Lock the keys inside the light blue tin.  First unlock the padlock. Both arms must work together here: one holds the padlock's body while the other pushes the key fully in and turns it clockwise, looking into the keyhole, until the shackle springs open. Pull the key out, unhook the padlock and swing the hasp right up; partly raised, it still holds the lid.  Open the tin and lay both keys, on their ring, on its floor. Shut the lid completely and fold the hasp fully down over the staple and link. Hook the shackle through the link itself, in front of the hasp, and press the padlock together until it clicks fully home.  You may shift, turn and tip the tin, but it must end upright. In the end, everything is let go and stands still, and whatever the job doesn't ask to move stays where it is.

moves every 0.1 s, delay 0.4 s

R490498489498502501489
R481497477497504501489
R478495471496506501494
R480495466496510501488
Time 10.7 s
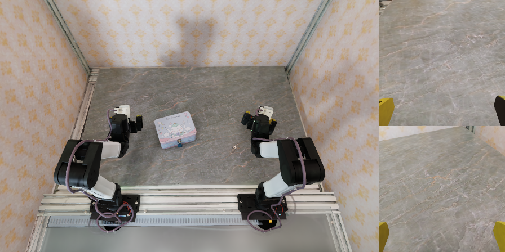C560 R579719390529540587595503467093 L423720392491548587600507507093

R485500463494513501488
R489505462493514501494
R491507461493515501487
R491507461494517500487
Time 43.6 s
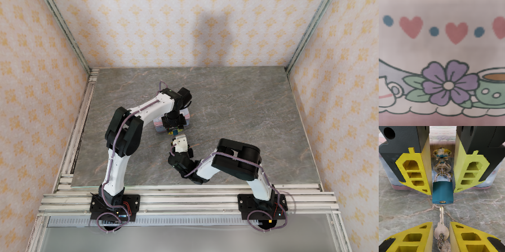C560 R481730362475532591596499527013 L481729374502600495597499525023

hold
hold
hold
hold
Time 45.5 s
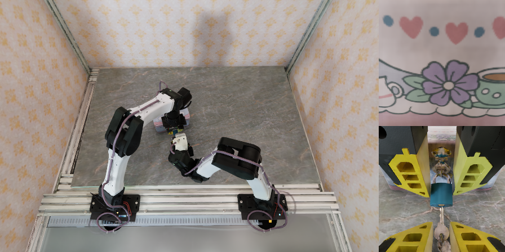C560 R481730364474533591596499528013 L481729374502600495597499525023

hold
hold
R500501501
R499500503
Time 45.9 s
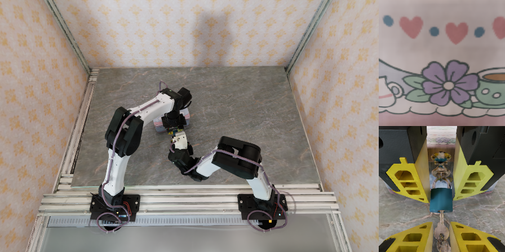C560 R481730365474533591596499528013 L481729374502600495597499525023

R499500504 L500500499
R499499505 L500501499
R499499506 L500501497499500500490
R499498507 L500501496498500500490
R499496507 L500501494497500500490
R499495507501501502500 L500502492496501500490
R499495506 L501502490496501500490
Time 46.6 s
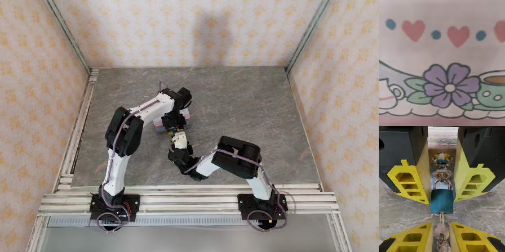C560 R481730365474533591596498528013 L480729375502600496597500526023

R499494505502502502500 L500502489495501500490
R499492506502502503500 L500502488495501500490
R499491507502502504500 L500502486494501500490
R499491506502502504500 L500502487494501500490
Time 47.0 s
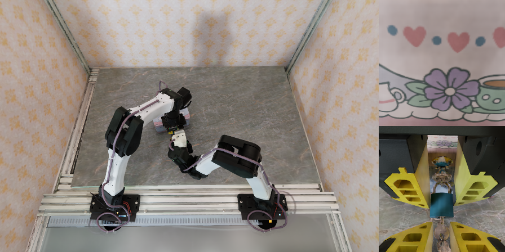C560 R480729367474533591596498528013 L480729375502600496597499526023

R500492505502502503500 L500502487495501500490
R500492504502502503500 L500502487495501501490
R500492504502502503500 L500502488495501501490
R500492504502502503500 L500502488495501501490
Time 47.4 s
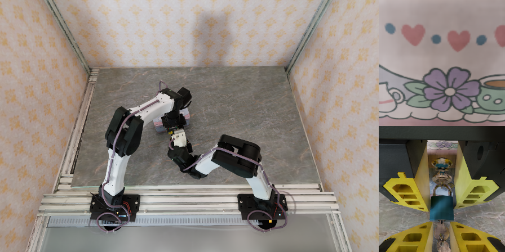C560 R480729367474533591596498528013 L480729375502600495597499526023

R500492504502502503500 L500502488495501501490
R500492504502502503500 L500502488495501501490
R500493504502502503500 L499502488495501501490
R499493504502502503500 L499502488495501501490
R499493504502501503500 L499502489495501501490
R500493504502501503500 L499502489495501501490
R500493504500500508500 L499502489495501501490
R500493503499498514500 L499502489496501501490
R500493504497497519500 L499502489496501501490
R500493503496496524500 L500502489495501500490
R501493503495495525500 L500502489495501500490
R501493503494495526500 L500502488495501500490
R501492503494495526500 L500501489495501500490
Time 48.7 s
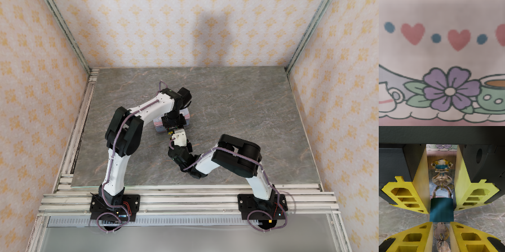C560 R480729368473533590596501529013 L480729375502600495597499526023

R501492503494495526500 L500501489495501500490
R502492502494495526500 L501501488495501499490
R502492502495495526500 L501500488495501499490
R501492502495496526500 L501501488495501499490
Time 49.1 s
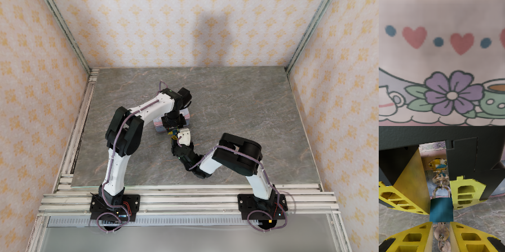C560 R480729368463532587592520532013 L480730375501600495597500526023

R501492502495496526500 L501501488495501499490
R502492502494495526500 L501501488495501499490
R502492502494495526500 L501501488495501499490
R502492501496496520500 L502501488495501499490
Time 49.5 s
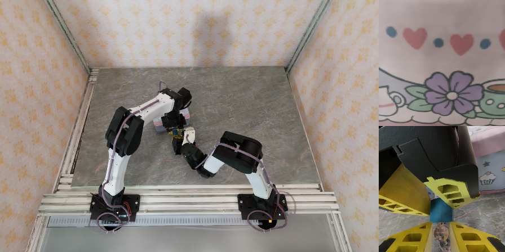C560 R480729368452529583585540535013 L480729375501600495597500526023

R502492501498498514500 L502501487495501499490
R502494501498499510500 L502502487495501499490
R503495501499500509500 L502503487495501499490
R503495501499500508500 L502503487495501498490
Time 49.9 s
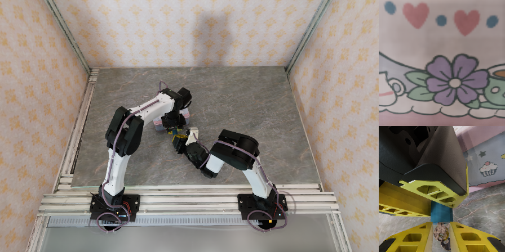C560 R480729368444523580574557536013 L480729375500600496597501526023

R503495501499500508500 L502503487495501498490
R503495501498500508500 L502503487495501499490
R502495501498500508500 L502503487495501499490
R502496501500501502500 L502503488495501498490
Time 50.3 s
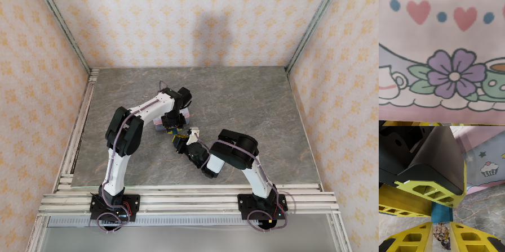C560 R480728368442521579572560536013 L480729375500600496597501526023

R502497501502503495500 L502503489495501498490
R502497500503504489500 L502503490496501498490
R502498500505506484500 L502503491496501498490
R502498500505507479500 L502502492497501498490
R502498499506507477500 L502502493497500498490
R503499499505506476500 L502501494498500498490
R503499498505506476500 L502501494498500498490
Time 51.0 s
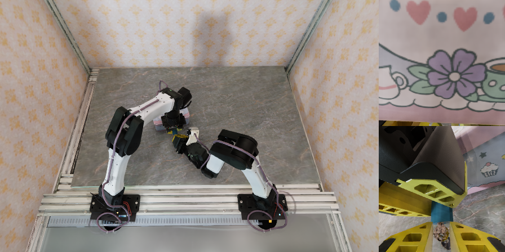C560 R480729368444522580574557536013 L480729375500600496597501526023

R503500498505506475500 L502501495
R504500498505506474500 L502500496
R504500497505505474500 L503500497499500497490
R504501496505505474500 L503499497499500497490
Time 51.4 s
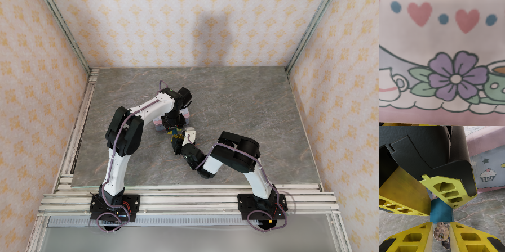C560 R479729368454527585585540534013 L480729375500600496597501526023

R505500496505505474500 L503499498500500497490
R505501496505505474500 L503498499500500497490
R505500496503503480500 L503499499500500497490
R505500496502502487500 L503499499500500497490
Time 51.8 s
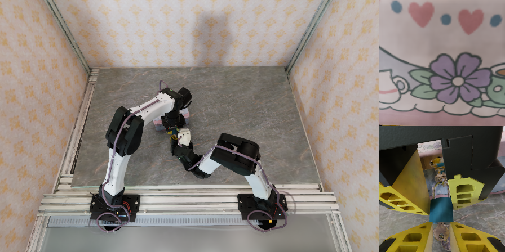C560 R479729368465530589593519531013 L479729375499600496597502526023

R505500496501501492500 L503499499
R504500496500501494500 L502499500
R504500497500501495500 L502498500
R504500497500501495500 L502499500
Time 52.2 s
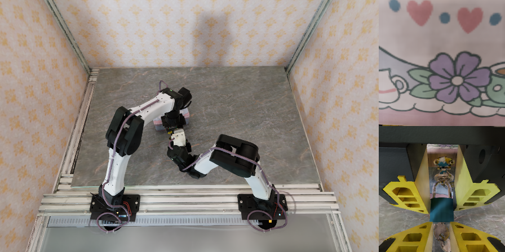C560 R479729368474532591596499527013 L479729375499600496597502526023

R503500497500500496500 L502499500
R503500497
R502500498 L500498501
R501499499 L500497501
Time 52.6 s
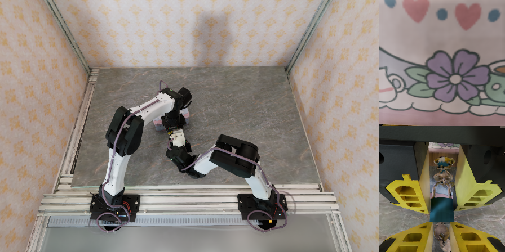C560 R479729368476532592596496527013 L480729375500600495597501526023

R501499499 L499497502
R500498499 L499496502
R500498499 L498496502
L498497502
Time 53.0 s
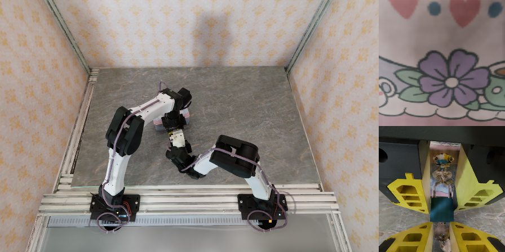C560 R480730368477533592596493527013 L480730375502600494597500526023

L498497502
L498497502
L498497502
L499498502
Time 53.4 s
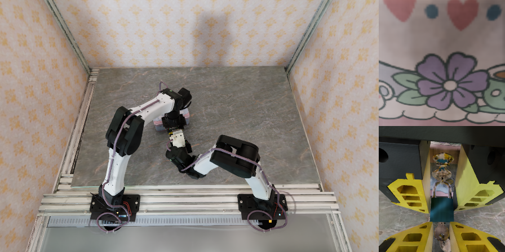C560 R480730367477533592596492527013 L481730375502600494597499526023

L499498502
L499499502
L499499502
R501502496 L499499502
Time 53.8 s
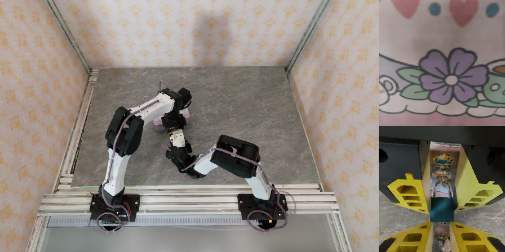C560 R480730367477533592596492527013 L481730374502600494597499526023

R502503492 L499499502
R502503493 L499499502
R503504492 L498499502
R503504490 L498499503
R504505489 L498499503
R504506488 L499500504
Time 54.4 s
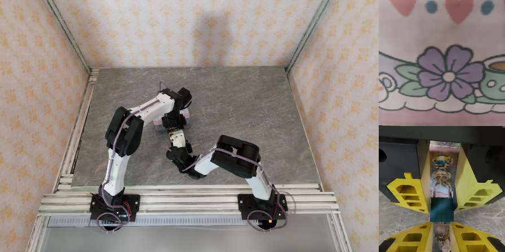C560 R480729367477533592596493527013 L481729374503600494597499526023

R505506488 L499500505
R505506489 L499500506
R504505491 L499500506
R503505494 L499500506
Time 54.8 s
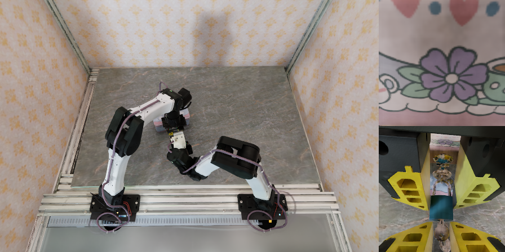C560 R481729365476532592596493528013 L481729373503600493597499526023

R503505495 L500500505
R503505496 L501500505
R503505496 L501500504
R503505496 L500500504
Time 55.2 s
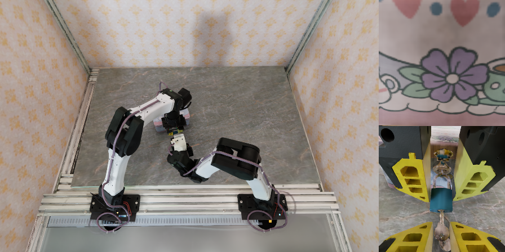C560 R481730363476532592596492528013 L481729373503600493597499526023

R503504496 L500500504
R501504497 L502500503
R499504497 L503500502
R499504498 L504500501
R499504499 L503500501
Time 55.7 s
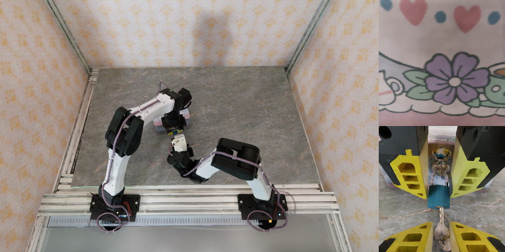C560 R482730363477532592596493526013 L480729374501600494597500526023

R499504499 L503500501
R499504499 L502500501
R500504499 L502500500
R499503499 L502500499
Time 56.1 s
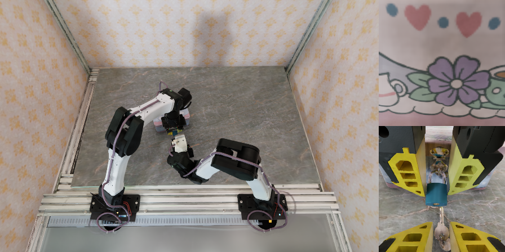C560 R482730362478531592597494525013 L480729374501600494597501526023

R499503499 L502500499
R499502499
R499502499
R498502499
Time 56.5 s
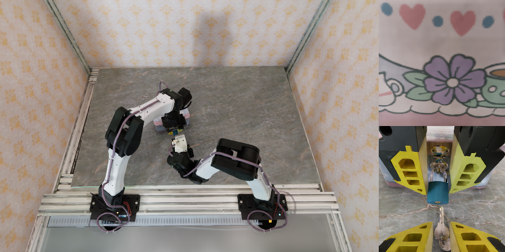C560 R482730362478532592596493525013 L480729375501600495597500526023

R498501500
hold
hold
hold
hold
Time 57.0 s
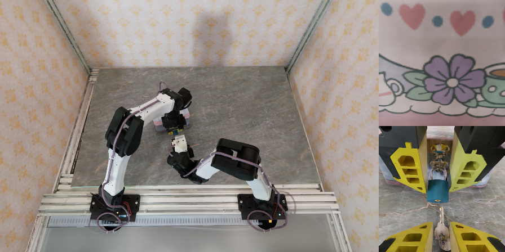C560 R482731362478532592596492526013 L480729375501600495597500526023

hold
hold
R507498499497494499508
R515495498495487497500
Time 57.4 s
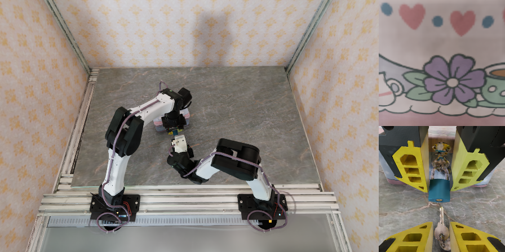C560 R482731362477533592596493526013 L480729375501600495597500526023

R528493501494482496500
R534488508495480497500
R533488512495479499500
R529488511496478500500
R525488510497477501500
R524489510498476501500
